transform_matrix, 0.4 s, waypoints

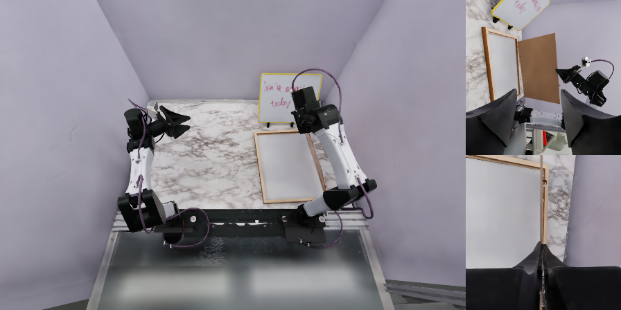R 314 -276 320, 64 -29 -71, 7 -90 43, 2. L 331 226 324, 66 -74 -14, 1 -18 98, 59. Camera -187 38 959, 49 -1 -87, 0 -100 1
right matrix: 0.764 0.074 0.641 0.314 0.330 -0.898 -0.291 -0.276 0.554 0.434 -0.710 0.320; gripper: 0.002
left matrix: 0.752 0.007 0.659 0.331 0.650 -0.177 -0.739 0.226 0.112 0.984 -0.138 0.324; gripper: 0.059

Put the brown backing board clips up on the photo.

right matrix: 0.764 0.061 0.643 0.315 0.324 -0.897 -0.299 -0.275 0.558 0.437 -0.705 0.320; gripper: 0.000
left matrix: 0.787 0.017 0.616 0.328 0.613 -0.133 -0.779 0.214 0.069 0.991 -0.115 0.326; gripper: 0.060
